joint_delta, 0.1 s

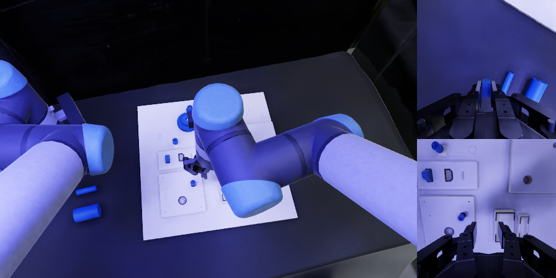R joints -173 -91 132 -132 -90 14, 370 -72 93, 0 0 -100, -12 -99 0, 32. L joints -195 -78 118 -127 -93 56, 488 246 88, -7 -3 -100, -94 -33 7, 11. Camera 146 8 748, 43 -12 -90, -26 -97 1

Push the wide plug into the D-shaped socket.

R380450544503502381499 L429508486515460235489
